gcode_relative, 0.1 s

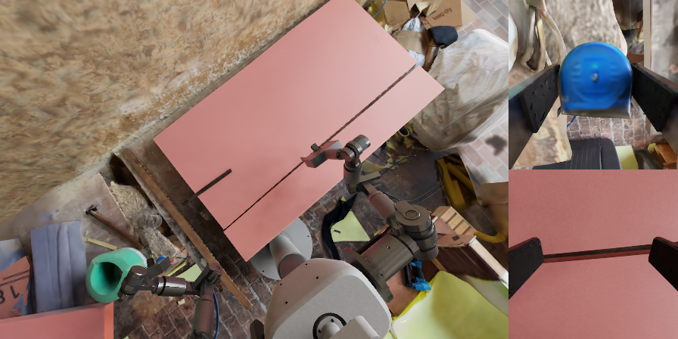R 408 -423 150, 30 2 -95, -1 -100 -3, 94. L 408 529 101, 7 -2 -100, -14 -99 1, 57. Camera 378 -34 1252, 12 -9 -99, -59 -81 0

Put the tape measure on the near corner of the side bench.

T2 G91 G1 X-22.0 Y11.5 Z-2.7 A0.7 B1.4 C3.1 S16.5
